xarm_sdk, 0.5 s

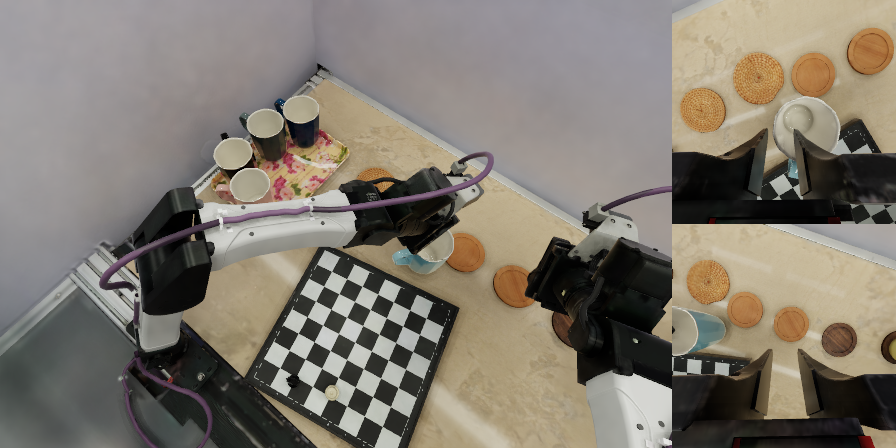R 491 -165 169, 66 23 -71, 33 -94 1, 34. L 465 52 117, 64 -24 -73, -36 -93 -2, 34. Camera 142 -1 762, 32 27 -91, 62 -78 -1
right.set_servo_cartesian([491.3, -165.0, 169.5, 179.4, -44.4, 19.7])
right.set_gripper_position(324)
left.set_servo_cartesian([465.0, 52.1, 117.1, -178.7, -43.1, -22.1])
left.set_gripper_position(330)

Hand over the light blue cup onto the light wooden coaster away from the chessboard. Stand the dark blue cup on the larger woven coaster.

right.set_servo_cartesian([480.7, -109.7, 173.0, 178.5, -44.9, 14.2])
right.set_gripper_position(330)
left.set_servo_cartesian([475.2, 76.8, 183.7, -179.2, -45.0, -21.6])
left.set_gripper_position(329)
